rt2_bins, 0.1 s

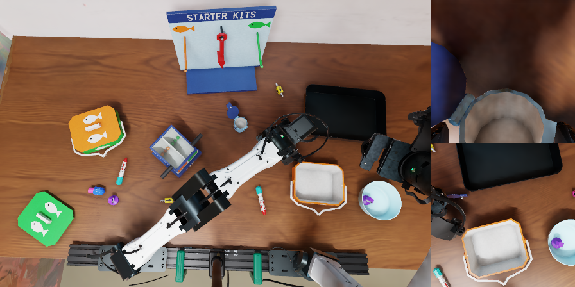R 261 -334 365, 44 -14 -89, -30 -95 0, 97. L 404 -181 28, 47 -11 -88, -49 80 -36, 66. Camera 145 6 874, 25 1 -97, 3 -100 0

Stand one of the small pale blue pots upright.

0 128 128 128 128 128 128 0 128 128 128 128 128 128 185
